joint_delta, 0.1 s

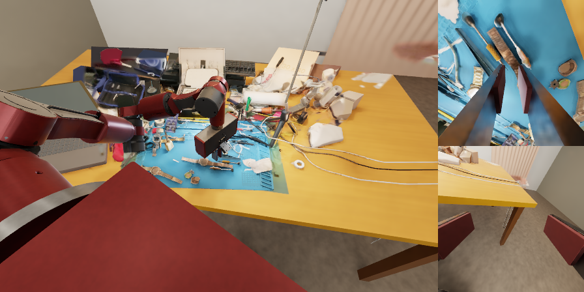R joints 74 -67 -79 -127 18 43 -8, 428 -425 89, 94 -1 -33, 9 -95 29, 92. L joints -126 -67 146 -118 -47 114 26, 462 326 56, -1 0 -100, -99 10 1, 16. Torso joints 502. Base. Head 37 49. Camera 81 35 656, 53 39 -75, 60 -80 0

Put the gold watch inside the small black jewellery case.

L488511487549498472598498 B500500500 E499500
